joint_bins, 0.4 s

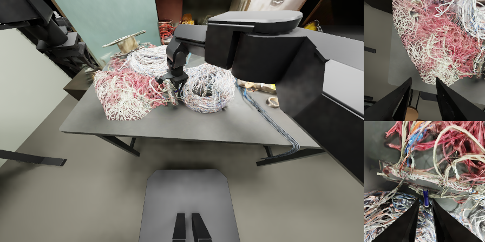R joints -82 -8 96 -32 -49 77 49, 645 47 22, 0 -1 -100, 87 49 -1, 25. L joints 108 -59 -112 91 105 41 -71, 599 395 178, 17 2 -99, 19 -98 1, 49. Torso joints 140. Base. Camera 219 27 396, 51 1 -86, -1 -100 -1

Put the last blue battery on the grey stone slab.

131 126 127 132 139 128 119 67 128 128 128 128 128 128 128 127 128 128 128 128
